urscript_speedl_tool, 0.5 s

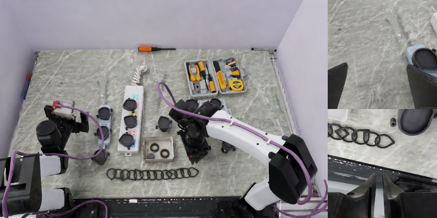R 112 866 315, -5 100 2, 95 4 30, 10. L -321 870 500, 12 17 98, 99 10 -14, 88. Camera 976, 1 86 51, 100 -1 0

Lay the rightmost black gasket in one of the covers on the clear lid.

speedl(in_tool([-0.004, -0.016, 0.060, -0.01, -0.05, -0.11]), a=5) # right
rq_move(227) # right
speedl(in_tool([0.000, 0.000, 0.000, 0.00, 0.00, 0.00]), a=5) # left
rq_move(0) # left
